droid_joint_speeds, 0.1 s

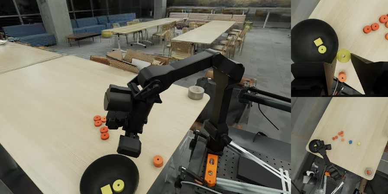R joints 35 96 83 -58 7 19, 322 198 105, 33 8 -94, 25 -97 0, 31. Camera 159 538 515, 23 -82 -52, -96 -27 0

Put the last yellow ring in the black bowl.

[0.38, 0.77, 0.65, 0.12, -0.01, -0.12, 1.00]
